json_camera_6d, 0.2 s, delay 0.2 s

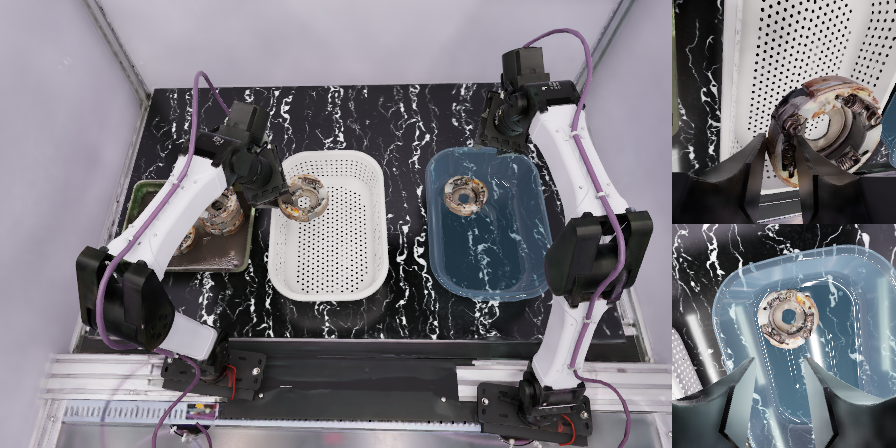R 306 -155 951, 3 -3 100, 97 23 -2, 41. L -105 -50 930, 26 8 96, 92 -33 -22, 26. Camera 973, -4 -48 -88
{"right": {"position": [0.306, -0.155, 0.951], "rotation": [0.232, -0.972, -0.042, 0.972, 0.234, -0.024], "gripper": 0.041}, "left": {"position": [-0.105, -0.050, 0.930], "rotation": [-0.303, -0.938, 0.166, 0.916, -0.335, -0.223], "gripper": 0.026}}

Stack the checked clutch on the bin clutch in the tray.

{"right": {"position": [0.331, -0.130, 1.000], "rotation": [0.165, -0.985, 0.045, 0.982, 0.159, -0.104], "gripper": 0.041}, "left": {"position": [-0.151, -0.046, 0.919], "rotation": [-0.321, -0.935, 0.152, 0.902, -0.351, -0.254], "gripper": 0.000}}
